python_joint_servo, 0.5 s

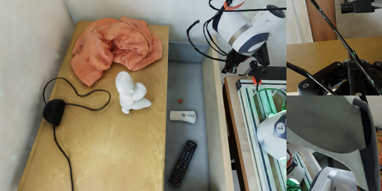R joints -56 28 -7 -148 86 172 -139, 100 -344 -70, 9 0 -100, 15 99 1, 0. Camera 468 188 671, 3 -46 -89, -100 -5 0
arm.servo_j([-0.977, 0.493, -0.114, -2.580, 1.492, 2.994, -2.432])
arm.gripper.move(0.000)

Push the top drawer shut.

arm.servo_j([-0.978, 0.472, -0.109, -2.599, 1.491, 2.996, -2.429])
